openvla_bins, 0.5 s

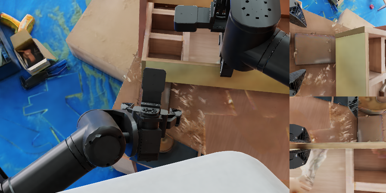R 198 -65 860, 6 44 90, 11 -90 43, 12. L 20 28 910, 7 -21 98, 99 13 -5, 92. Camera 922, 0 -30 -95

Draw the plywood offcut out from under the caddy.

128 128 128 128 128 128 0 129 129 138 128 128 128 254
